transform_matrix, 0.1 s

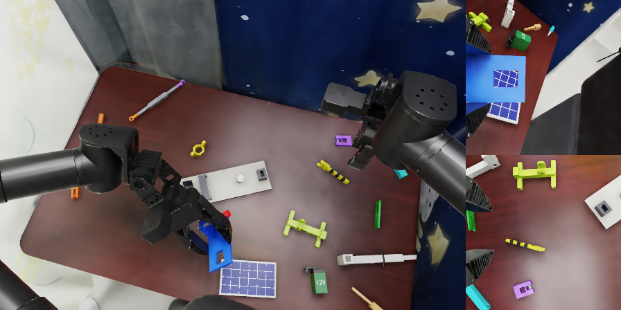R 506 -181 196, -11 3 -99, 99 -11 -11, 45. L 240 73 141, -36 -71 -61, -52 70 -50, 58. Camera 148 14 969, 35 9 -93, 26 -97 0
right matrix: 0.115 0.988 -0.108 0.506 0.993 -0.112 0.031 -0.181 0.019 -0.111 -0.994 0.196; gripper: 0.045
left matrix: -0.780 -0.515 -0.355 0.240 -0.138 0.695 -0.705 0.073 0.611 -0.501 -0.613 0.141; gripper: 0.058

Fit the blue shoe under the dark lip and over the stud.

right matrix: 0.114 0.988 -0.107 0.506 0.993 -0.111 0.031 -0.181 0.019 -0.110 -0.994 0.196
left matrix: -0.646 -0.721 -0.250 0.281 -0.254 0.512 -0.821 0.031 0.720 -0.467 -0.514 0.165; gripper: 0.016
